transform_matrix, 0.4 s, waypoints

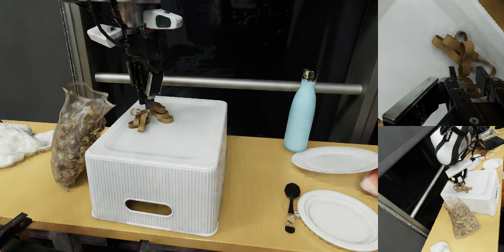R 626 0 212, -1 0 -100, 63 78 0, 32. Camera 88 -268 443, 86 25 -45, 29 -96 1
matrix: -0.776 0.631 -0.008 0.626 0.631 0.776 0.001 0.000 0.007 -0.004 -1.000 0.212; gripper: 0.032

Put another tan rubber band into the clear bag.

matrix: -0.777 0.629 -0.007 0.628 0.629 0.777 0.004 0.002 0.009 -0.001 -1.000 0.190
